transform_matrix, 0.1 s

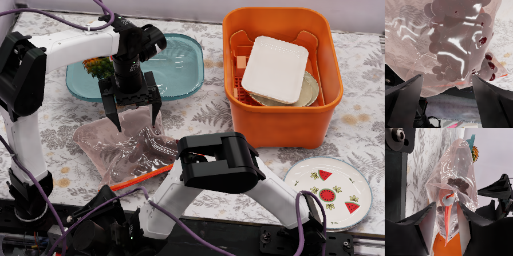R 43 148 65, 79 56 -25, 19 15 97, 32. L 215 104 127, 7 1 -100, 37 -93 2, 71. Camera -694 -139 1145, 66 8 -74, 12 -99 0
right matrix: -0.576 0.193 0.794 0.043 0.817 0.153 0.555 0.148 -0.014 0.969 -0.246 0.065; gripper: 0.032
left matrix: 0.925 0.373 0.066 0.215 0.373 -0.928 0.009 0.104 0.064 0.016 -0.998 0.127; gripper: 0.071

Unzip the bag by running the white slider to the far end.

right matrix: -0.610 0.205 0.766 0.038 0.793 0.163 0.587 0.155 -0.005 0.965 -0.262 0.065; gripper: 0.021
left matrix: 0.927 0.373 0.045 0.209 0.372 -0.928 0.031 0.104 0.053 -0.012 -0.999 0.113; gripper: 0.069
